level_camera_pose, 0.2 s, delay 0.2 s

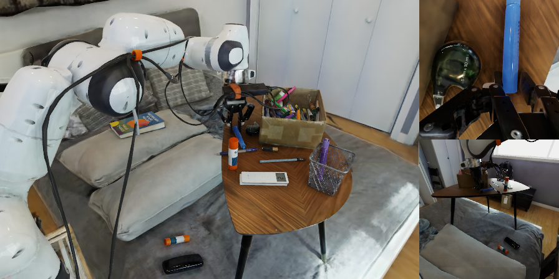R 80 561 844, 3 98 -18, -98 -1 -18, 23. Camera 575, -1 58 81, 100 2 0
R520640461503598482402499482023

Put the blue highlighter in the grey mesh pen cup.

R520640460503598483402500481000
